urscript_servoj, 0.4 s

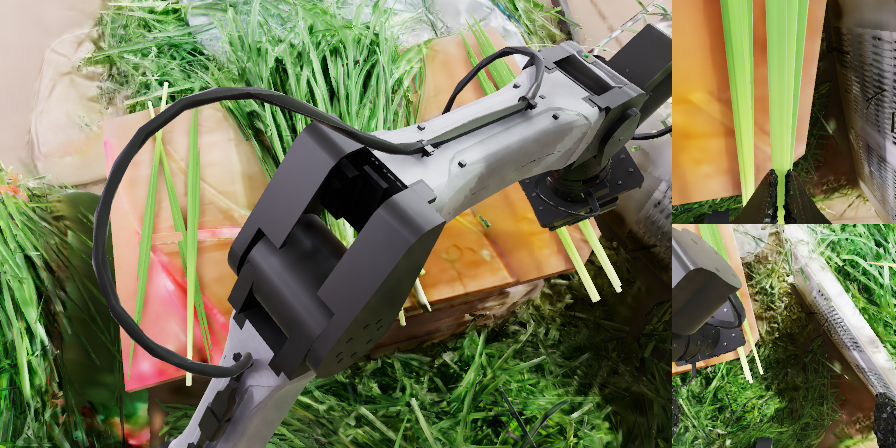R joints -12 76 99 -85 -6 -13, 270 -248 309, 46 2 -89, 3 -100 0, 94. L joints -48 128 105 -52 5 -69, 321 -167 52, 10 -25 -96, 32 -91 27, 6. Camera -7 16 688, 43 12 -89, 5 -99 -10
servoj([-0.2177, 1.3328, 1.7202, -1.4895, -0.1065, -0.2214]) # right
rq_move(0) # right
servoj([-0.8393, 2.2397, 1.8372, -0.9037, 0.0835, -1.2008]) # left
rq_move(239) # left

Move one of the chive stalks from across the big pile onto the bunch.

servoj([-0.8392, 2.2736, 1.8060, -0.8602, 0.0670, -1.2011]) # left
rq_move(245) # left
